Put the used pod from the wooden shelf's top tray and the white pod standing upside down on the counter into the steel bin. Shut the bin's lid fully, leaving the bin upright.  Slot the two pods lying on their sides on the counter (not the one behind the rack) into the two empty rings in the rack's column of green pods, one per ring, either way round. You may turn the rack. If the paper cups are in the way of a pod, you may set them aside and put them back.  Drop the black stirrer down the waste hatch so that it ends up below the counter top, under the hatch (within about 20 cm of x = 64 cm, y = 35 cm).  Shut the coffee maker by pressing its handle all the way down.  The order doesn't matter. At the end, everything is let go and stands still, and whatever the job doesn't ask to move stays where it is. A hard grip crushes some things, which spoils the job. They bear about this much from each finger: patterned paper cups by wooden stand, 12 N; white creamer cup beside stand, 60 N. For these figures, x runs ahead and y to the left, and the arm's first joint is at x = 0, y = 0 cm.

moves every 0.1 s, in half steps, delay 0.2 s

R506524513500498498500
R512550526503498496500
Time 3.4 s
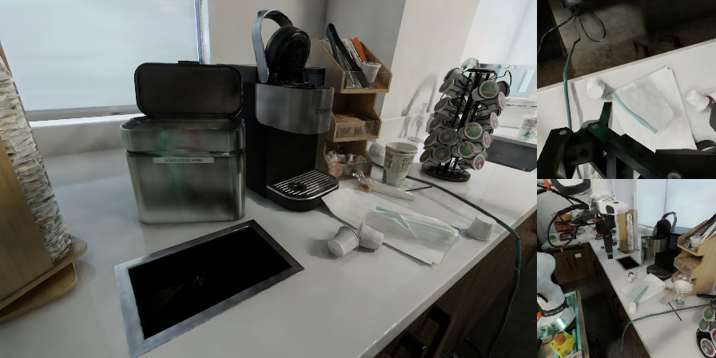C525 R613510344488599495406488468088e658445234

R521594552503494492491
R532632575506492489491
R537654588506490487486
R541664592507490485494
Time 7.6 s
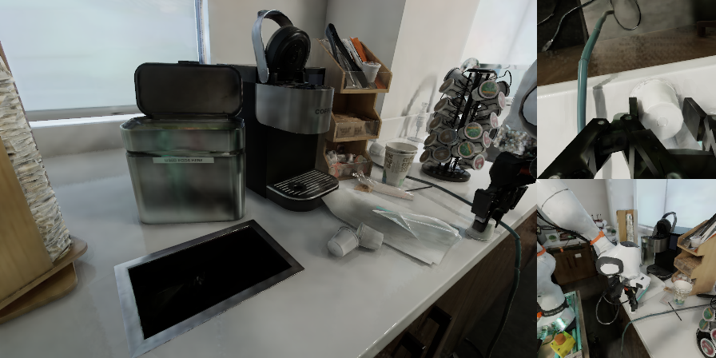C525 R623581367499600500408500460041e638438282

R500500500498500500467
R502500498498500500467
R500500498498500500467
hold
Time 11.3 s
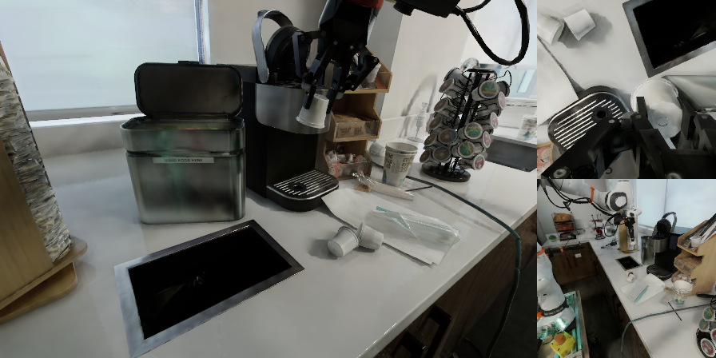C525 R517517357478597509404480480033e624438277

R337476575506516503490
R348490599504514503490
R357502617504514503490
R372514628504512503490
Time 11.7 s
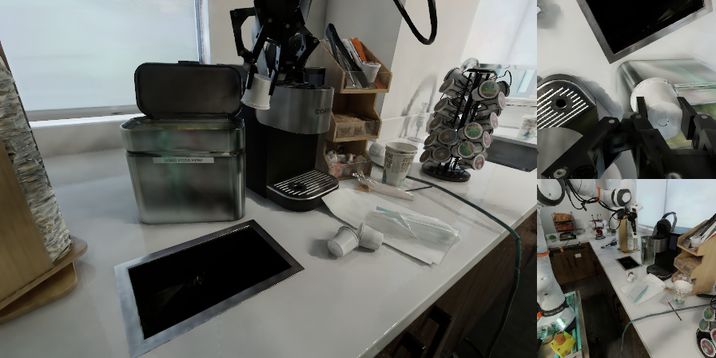C525 R494512361476596512404478484033e611445288

R380522629504512503490
R402538609504510503490
R419548589504510503490
R437554568506508503490
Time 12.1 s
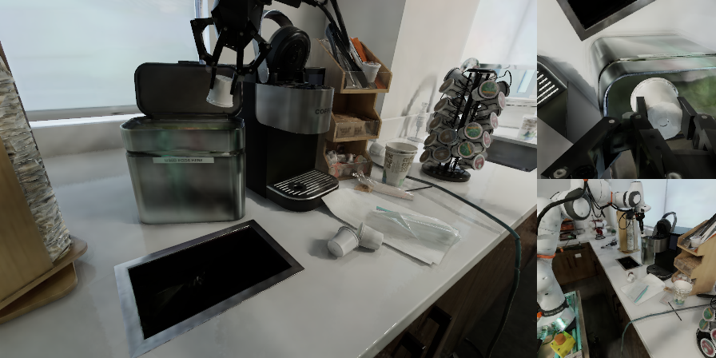C525 R478515375475596511404477487033e595459301

R452560551506508501490
R463564536506508501490
R469564527506508501490
R470564523508508501490
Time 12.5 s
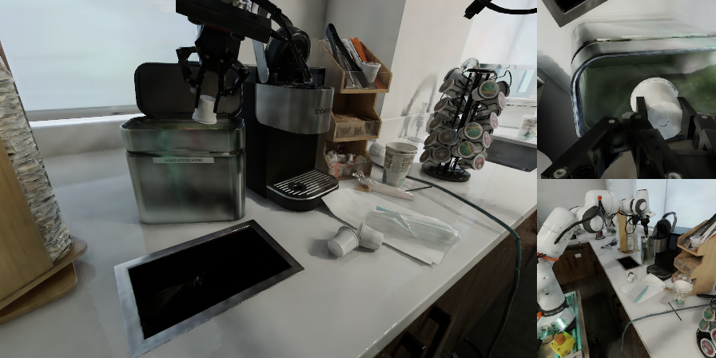C525 R469526382475596511404476488033e585473308

R468566523510508502490
R468568523510508504490
R468568523510506504490
R468570523510506504490
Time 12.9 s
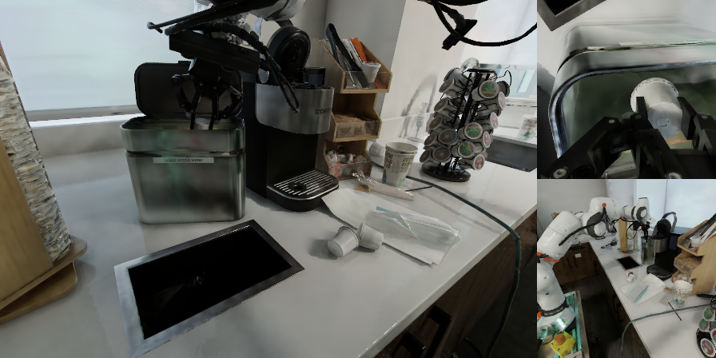C525 R465539382476597510403477488033e581480310

R470570523510508504490
R471560523510508504490
R473550524508508503490
R479526525508506503514
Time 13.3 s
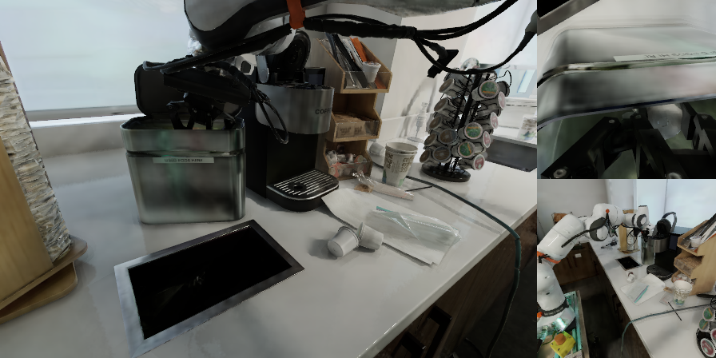C525 R462550382476596510403477488033e579485310

R483506525510506504514
R488492524510506504514
R490486523510506504508
R492486523510506504500
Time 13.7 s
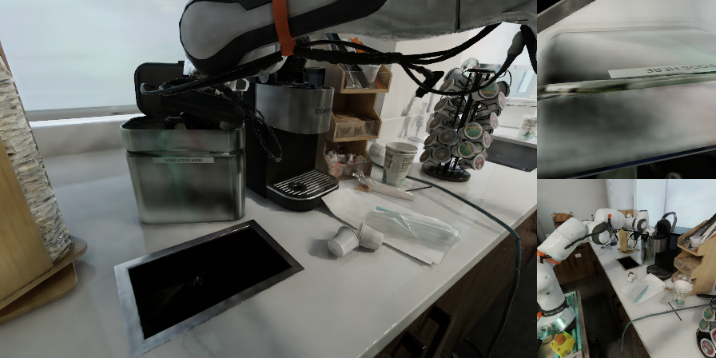C525 R460557382476597510403477488047e577490311

R494490521508506503500
R495494517506506503500
R496498511504506503500
R497500506
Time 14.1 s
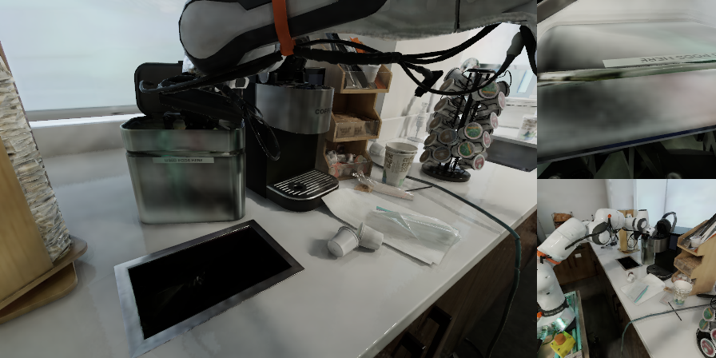C525 R459555384475596513403476489047e577490311

hold
hold
hold
hold
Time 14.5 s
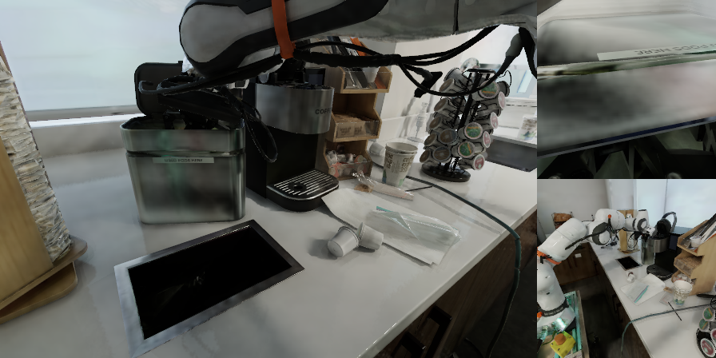C525 R459555385474596515403476491047e577490311

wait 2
R510474500
R518448499
R529412499
R539384497
R552370491497498495500
R561366486495498493500
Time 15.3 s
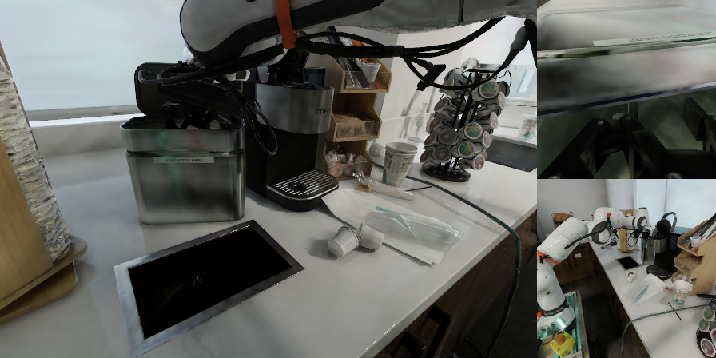C525 R459549386473595517404474491047e578488310

R567364479499492494495
R570364474503488494495
R583360458513478494481
R597356444523472494486
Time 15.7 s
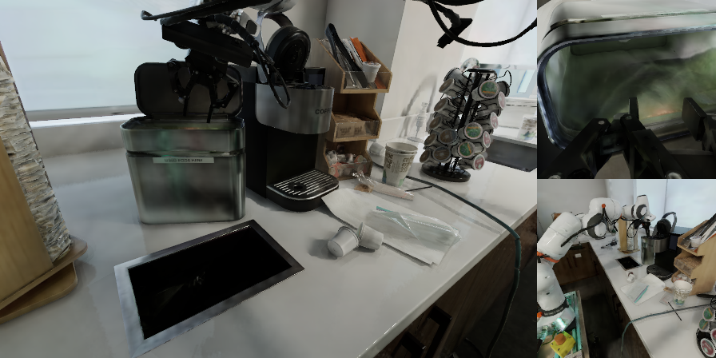C525 R464525387472594520404473490042e583476308

R609352436532466493474
R618350429538464492485
R629356448542462493476
R636362467544460494485
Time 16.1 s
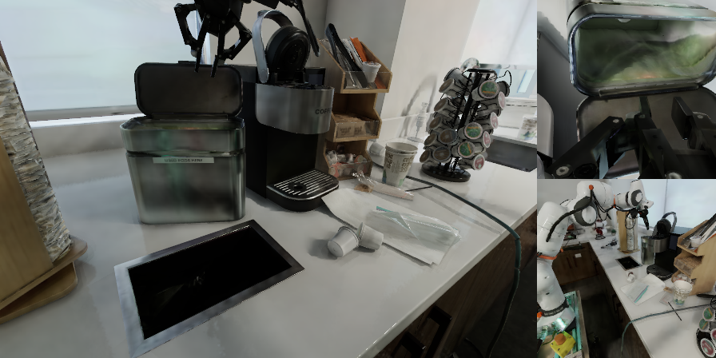C525 R471504384469591528406475477023e592462301

R638380514544460494486
R635396550544460494493
R625414585542462493500
R613426605540464495500
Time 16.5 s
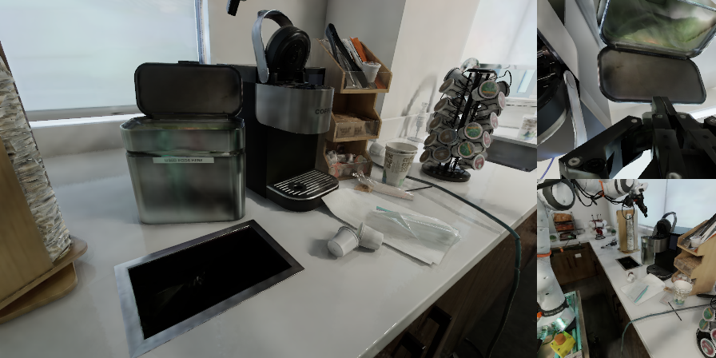C525 R485480383463583542412483456002e607447291

R587444615533466496500
R564454621529470497500
R522480618519476497500
R486498615513482498500
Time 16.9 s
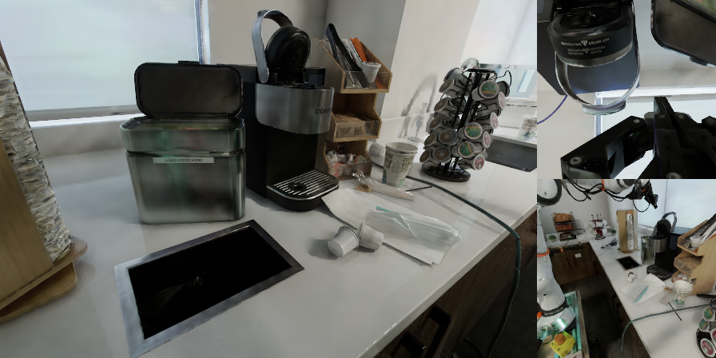C525 R502467401457574552419495441000e615443289

R451512615506486499500
R434520620502490500500
R437518605500492500500
R448514586498492500500
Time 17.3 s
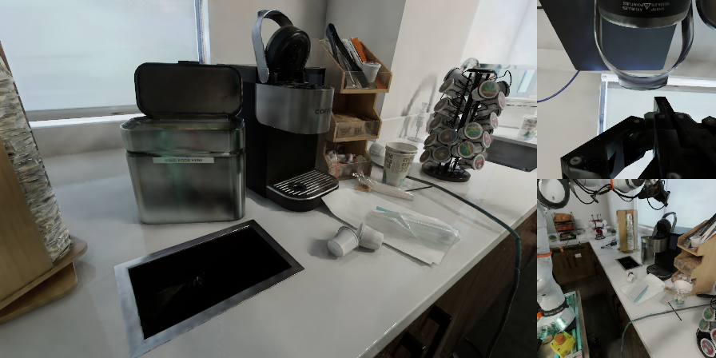C525 R504466417455571555423500436000e612447297

R466504555498492500500
R479496529498492500500
R490492512498494500500
R494492501496494499500
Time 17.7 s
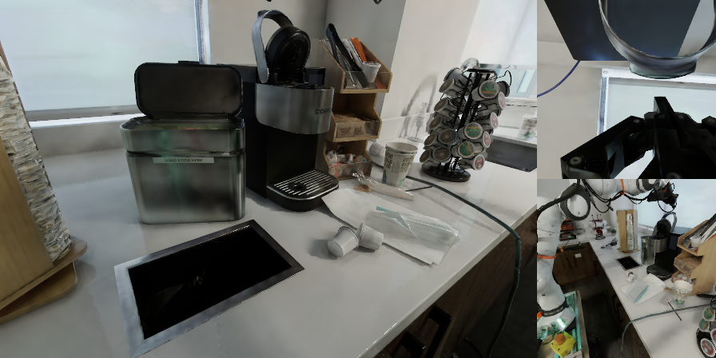C525 R498469429455570555423501436000e604458308

R496494497496494499500
R497498495496494499500
R497500495498494500500
R498502498
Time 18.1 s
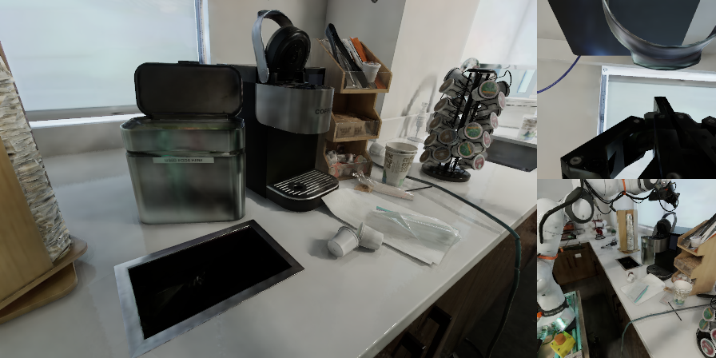C525 R497468430454570554424501435000e602460310

hold
hold
hold
hold
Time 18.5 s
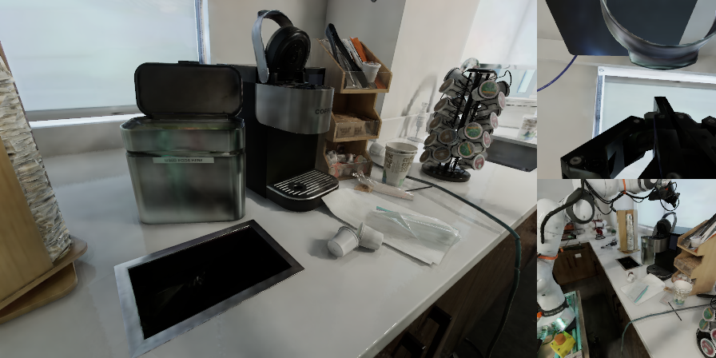C525 R496468430453571553425500434000e602461310

hold
hold
R498518502
R493536507
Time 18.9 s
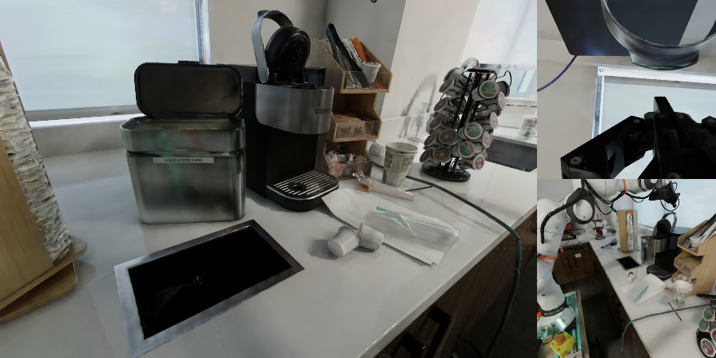C525 R496468430453571553425500434000e602461311

R490556510
R488568512
R507556493
R528538470
R550514446
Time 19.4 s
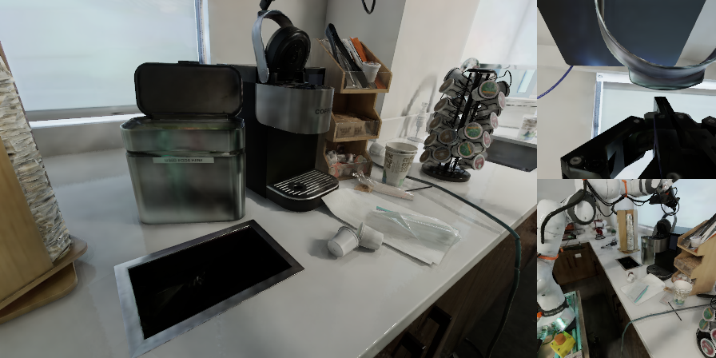C525 R495476431453571552425500433000e602460310

R568496425
R583500407
R591510398495500495500
R594524395495500495500
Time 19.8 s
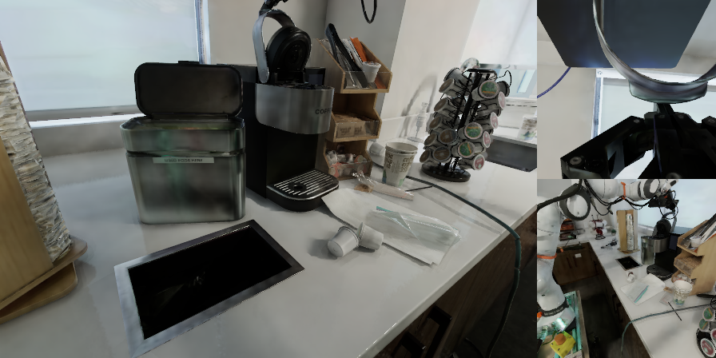C525 R497475429452568554425500433000e606456307

R594536395495500495500
R593550399493502495500
R591562400493502493500
R590570402486502487500
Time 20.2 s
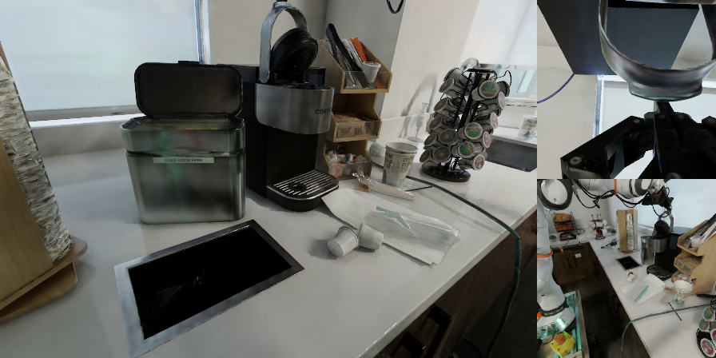C525 R507473417452569554425500433000e615446295

R588568406483500483500
R587566412476500477500
R584564415470502472500
R578568424466502472500
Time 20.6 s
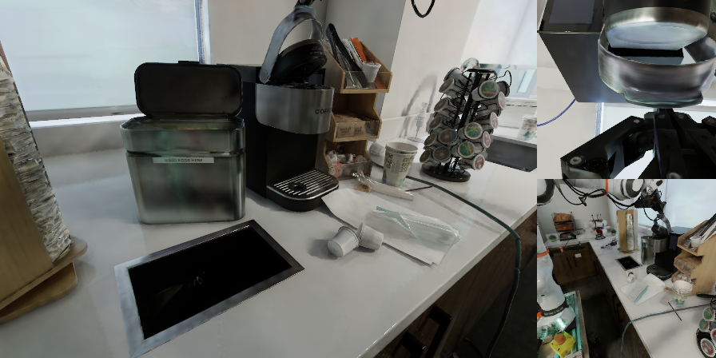C525 R516481406457576548426500433000e622441287

R569570433467502470500
R558576447468502472500
R550578458472502475500
R537574474479502480500
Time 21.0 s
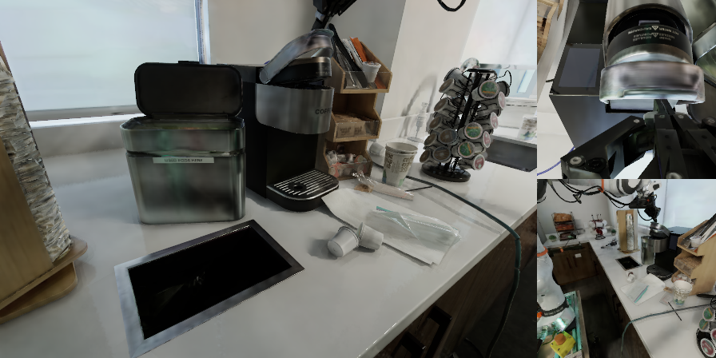C525 R524489397468588535426500433000e624440284

R527572484484502485500
R519566493490502490500
R517560497493504493500
R517542497497504495500
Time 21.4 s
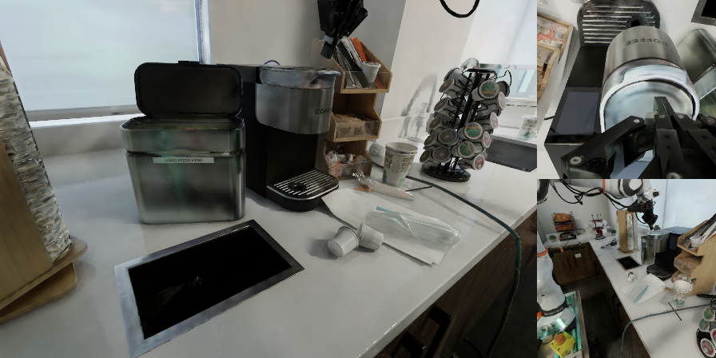C525 R529501391477594524426500433000e623440285

R514526498
R514518498
R514518498
R514518498
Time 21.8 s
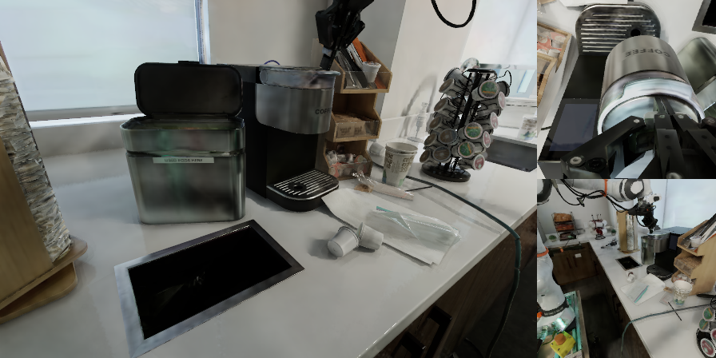C525 R529504391478595523426499433000e622440286

R514518498
R514518498
R514518498
R514518498
R514518498
R521494496
R526472490
R550444507504508501514
R567418522508512503508
R595416559513520506522
R616424590519526509512
R626438614520530512530
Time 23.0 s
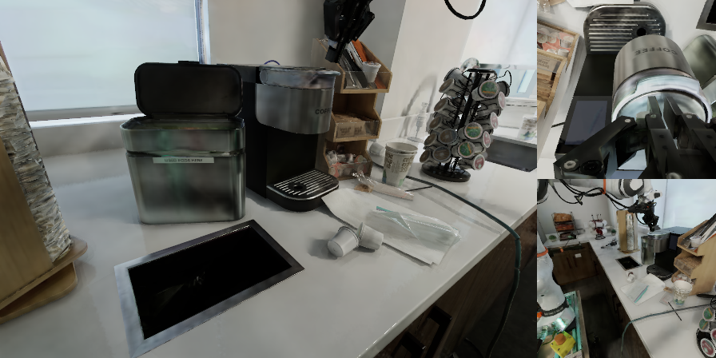C525 R534498393478594525424500435011e624440285

R626450626524532512520
R624456627526532515532
R620458627528532515526
R609470621526530513527
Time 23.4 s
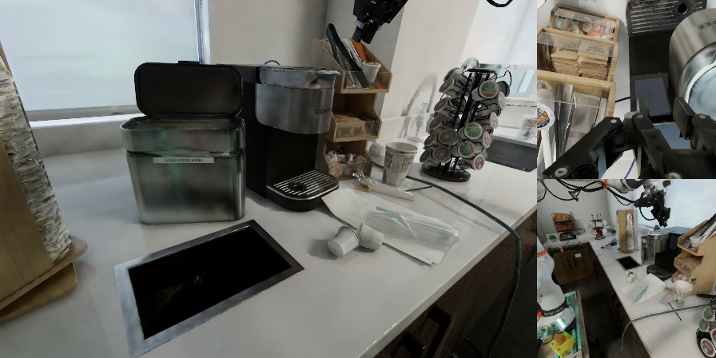C525 R554489412478590538414501448040e628439284

R596482614522528512517
R567514601517520509510
R543538593511514506500
R519546574507508505500
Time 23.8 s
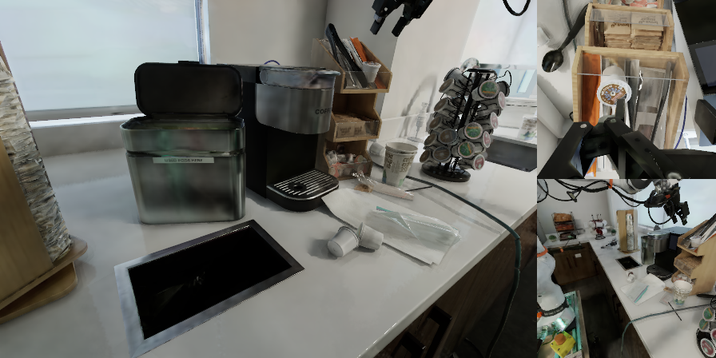C525 R571486429479584550408501460067e630439287

R506542560505504505500
R499520542505502505500
R497500528506500503500
R497484520506500503500
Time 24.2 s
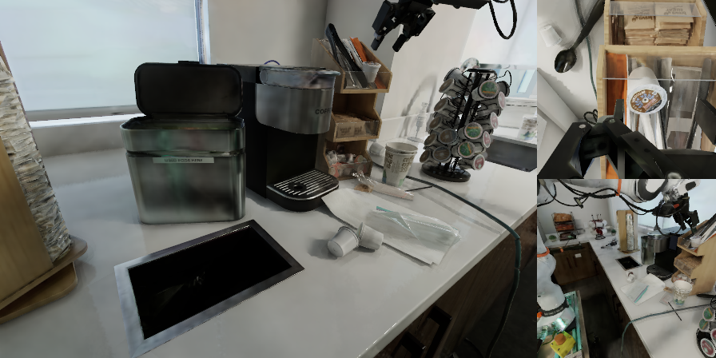C525 R574495436480583551407500463068e629441292

R497478516506500503500
R497478516
R498482514
R500486512
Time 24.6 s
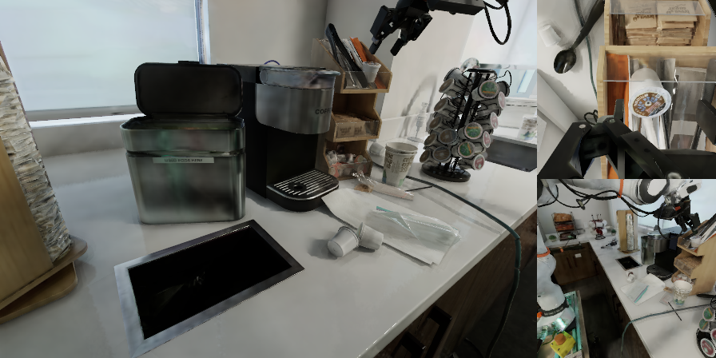C525 R573496437480583552407500463068e628441293

R498492510
R497498508
R495502503
R496502501
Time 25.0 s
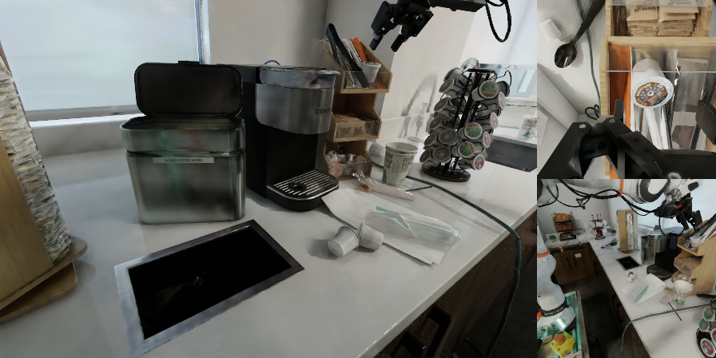C525 R574493439479582553407500464068e628442293

hold
hold
hold
hold
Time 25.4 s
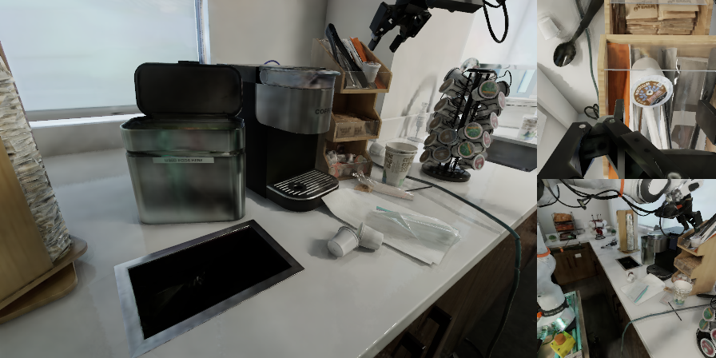C525 R573494439479582553407500463068e628442294

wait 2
R501512506
R500524514
R496536522
R493544529
R490546531
R490542531
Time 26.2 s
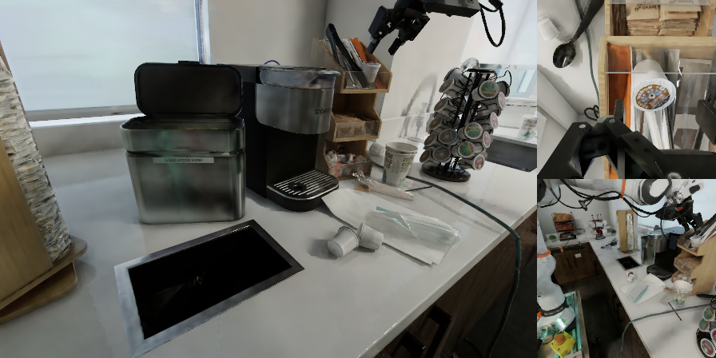C525 R573496441479582553407500464068e627442295

R491534529
R494526525
R497514518
R498506512
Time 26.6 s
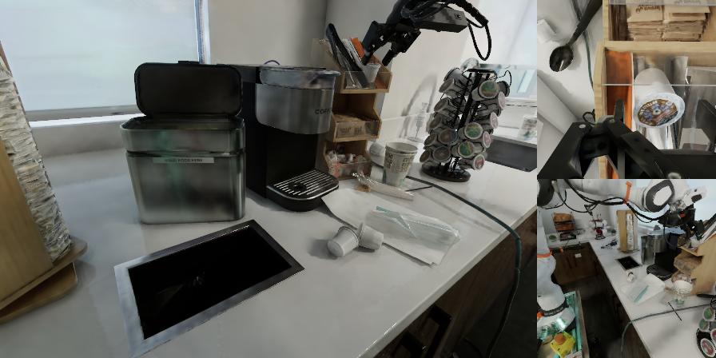C525 R571503444479582553407500464068e625444299

R501500508
R501498504
R501498504
hold
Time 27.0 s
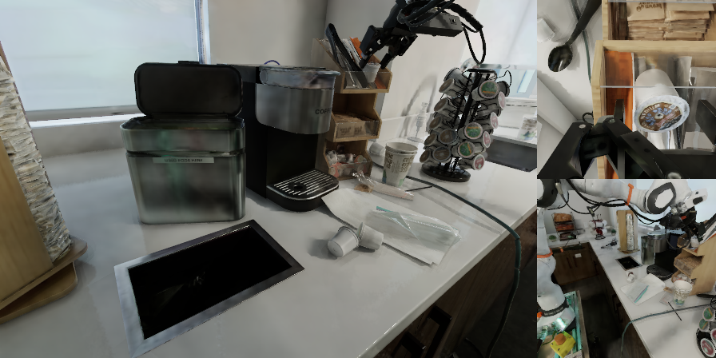C525 R571504446479582553407500464068e625445301

R502500502500500500460
R502502502500500500460
R502502502500500500460
R500502502500500500460
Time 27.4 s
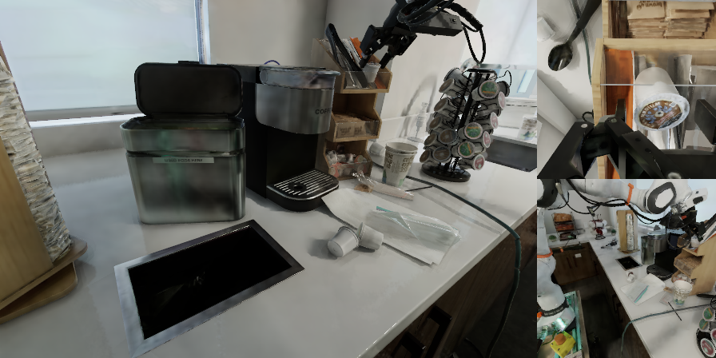C525 R571504446479582553407500464056e625445301

R500500500500500500460
R498500500500500500460
R498502500500500500460
hold
